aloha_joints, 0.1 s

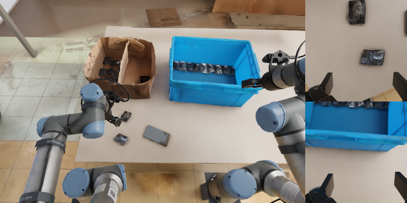R joints -73 -54 -112 -78 83 14, 369 -411 417, 46 1 -89, 1 -100 0, 88. L joints -81 -57 -134 -74 88 33, 294 252 192, 9 -3 -100, -42 -91 -1, 87. Camera -99 43 1022, 53 -2 -85, 0 -100 2
[-1.419, -1.003, -2.339, -1.288, 1.536, 0.576, 1.00, -1.275, -0.942, -1.950, -1.355, 1.445, 0.240, 1.00]

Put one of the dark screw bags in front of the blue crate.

[-1.566, -1.133, -2.459, -1.106, 1.570, 0.513, 1.00, -1.275, -0.942, -1.950, -1.355, 1.445, 0.240, 1.00]
